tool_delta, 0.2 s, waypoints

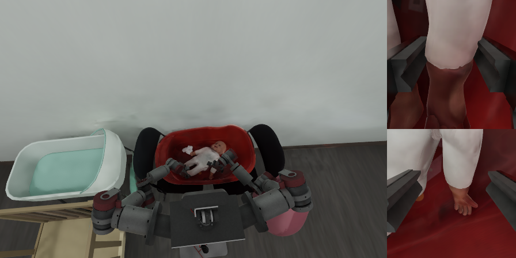R 135 1509 493, -7 98 20, 87 16 -47, 63. L -70 1580 476, 34 94 7, 28 -3 -96, 43. Camera 1628, -2 87 49, 100 2 0

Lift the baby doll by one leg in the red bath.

R500500502500500499501 L500501499499501497457
